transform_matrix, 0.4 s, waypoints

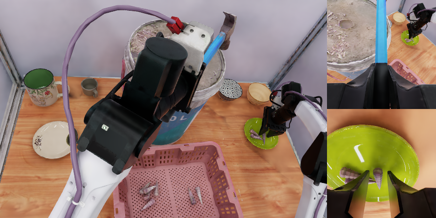R 470 -432 20, 22 -3 -97, -28 -96 -3, 31. L 340 40 476, 73 -62 -29, -63 -77 9, 21. Camera 6 193 867, 56 -19 -81, -10 -98 16
right matrix: 0.934 -0.280 0.220 0.470 -0.280 -0.960 -0.033 -0.432 0.221 -0.031 -0.975 0.020; gripper: 0.031
left matrix: 0.276 -0.628 0.728 0.340 -0.115 -0.773 -0.624 0.040 0.954 0.088 -0.285 0.476; gripper: 0.021

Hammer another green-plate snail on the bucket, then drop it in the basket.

right matrix: 0.929 -0.278 0.246 0.475 -0.277 -0.960 -0.038 -0.433 0.247 -0.033 -0.969 0.018; gripper: 0.018
left matrix: 0.276 -0.628 0.728 0.340 -0.115 -0.773 -0.624 0.040 0.954 0.088 -0.286 0.476; gripper: 0.000
